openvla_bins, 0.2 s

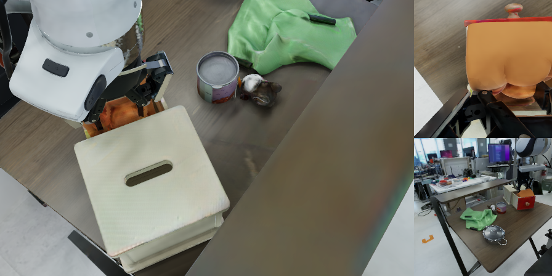R -116 -30 532, -9 38 92, 92 -32 22, 50. Camera 562, 0 -45 -89

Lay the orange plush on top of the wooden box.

128 128 128 143 123 131 31
